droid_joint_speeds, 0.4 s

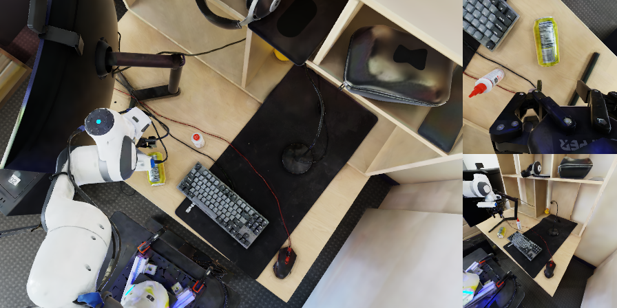R joints 18 10 17 -127 -5 137 2, 447 312 177, 0 0 -100, -58 82 0, 64. Camera 466 -44 1226, 12 8 -99, 55 -83 0

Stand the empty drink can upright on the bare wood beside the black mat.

[-0.08, -0.44, 0.01, -0.75, 0.23, 0.59, -0.41, 0.00]
